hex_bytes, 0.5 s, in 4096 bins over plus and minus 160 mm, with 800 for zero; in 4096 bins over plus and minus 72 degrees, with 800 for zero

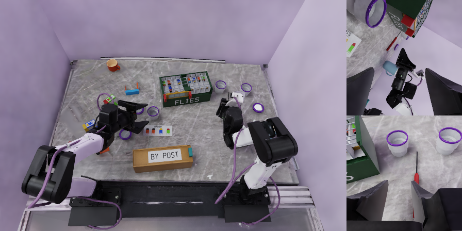R 274 872 579, 11 19 97, 99 5 -12, 39. L -106 820 488, 54 44 71, 0 -85 52, 82. Camera 965, 2 86 51, 100 -2 0

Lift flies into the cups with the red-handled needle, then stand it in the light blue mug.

77A7FE8248018018038D8800800800800800800108
